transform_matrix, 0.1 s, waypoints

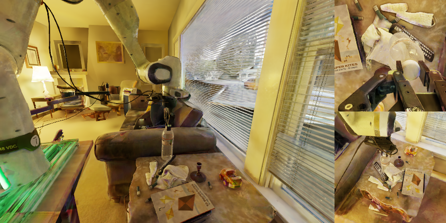R 530 176 305, -4 1 -100, 4 100 1, 29. Camera 346 -469 579, 26 93 -27, 96 -26 2
matrix: -0.998 0.036 -0.045 0.530 0.036 0.999 0.009 0.176 0.045 0.007 -0.999 0.305; gripper: 0.029

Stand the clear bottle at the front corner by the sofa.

matrix: -1.000 0.013 -0.004 0.499 0.013 1.000 0.003 0.208 0.004 0.003 -1.000 0.306; gripper: 0.000
